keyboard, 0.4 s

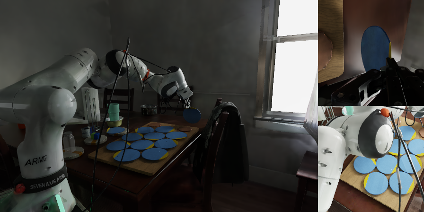R 188 293 1266, 33 77 54, 32 -63 71, 2. Camera 437, -1 21 98, 100 4 0

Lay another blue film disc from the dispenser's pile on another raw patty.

> a28 f23 s46 k4 j2 x2
